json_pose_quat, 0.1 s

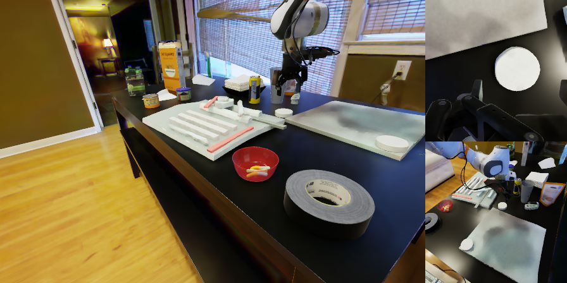R 671 -282 99, 0 -2 -100, 36 93 -2, 88. Camera 180 503 337, 71 -53 -46, -62 -78 -6
{"arm": {"position": [0.671, -0.282, 0.099], "rotation": [0.002, 0.184, 0.983, -0.010], "gripper": 0.088}}

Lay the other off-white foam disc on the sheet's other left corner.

{"arm": {"position": [0.684, -0.282, 0.071], "rotation": [-0.003, 0.198, 0.980, 0.002]}}
